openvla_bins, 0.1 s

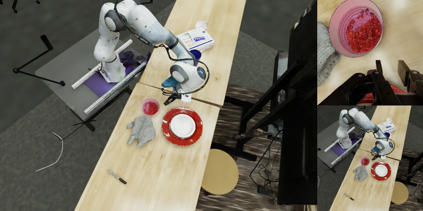R 54 -20 1257, -47 42 77, 57 -52 63, 31. Camera 1190, 0 -45 -89

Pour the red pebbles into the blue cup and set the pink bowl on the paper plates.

121 125 128 134 128 132 87
